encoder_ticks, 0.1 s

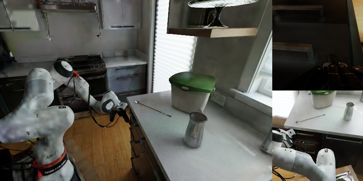R joints 72 63 -44 -118 38 168 38, 579 137 -218, 34 -38 -86, 51 85 -17, 0. Camera 2 -576 546, 61 66 -44, 73 -68 -1
2866,2767,1547,705,2483,3961,2478,0

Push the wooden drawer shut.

2899,2768,1535,684,2485,3971,2492,40
